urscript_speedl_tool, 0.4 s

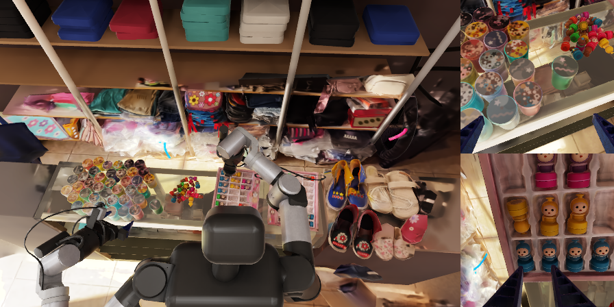R -21 1144 626, 0 100 9, -19 9 -98, 28. L -444 1053 377, 32 59 74, 92 -1 -39, 103. Camera 1221, -1 84 54, 100 1 0

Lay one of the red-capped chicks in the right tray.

speedl(in_tool([-0.271, 0.251, 0.003, -0.19, -0.13, 0.26]), a=5) # right
rq_move(187) # right
speedl(in_tool([0.000, 0.000, 0.000, 0.00, 0.00, 0.00]), a=5) # left
rq_move(0) # left
